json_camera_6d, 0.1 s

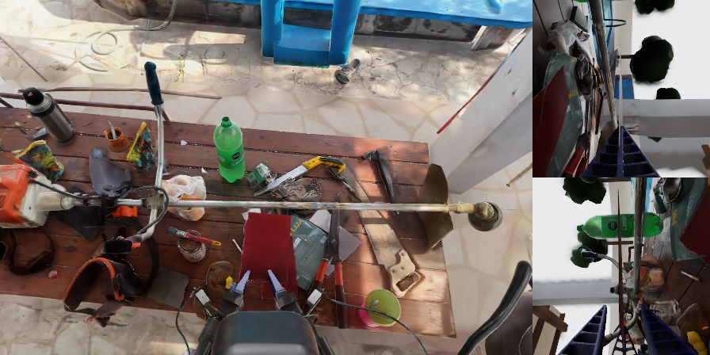R 13 294 1092, -38 -81 45, -2 49 87, 38. L -57 291 1091, 37 -81 46, 1 -49 -87, 2. Camera 1254, 1 -49 -87
{"right": {"position": [0.013, 0.294, 1.092], "rotation": [0.924, -0.325, 0.202, -0.017, 0.492, 0.870], "gripper": 0.038}, "left": {"position": [-0.057, 0.291, 1.091], "rotation": [-0.928, -0.328, 0.178, 0.007, -0.494, -0.870], "gripper": 0.002}}

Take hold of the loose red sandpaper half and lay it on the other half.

{"right": {"position": [0.013, 0.294, 1.092], "rotation": [0.924, -0.325, 0.202, -0.017, 0.493, 0.870], "gripper": 0.036}, "left": {"position": [-0.051, 0.289, 1.092], "rotation": [-0.926, -0.333, 0.178, 0.009, -0.492, -0.871], "gripper": 0.000}}
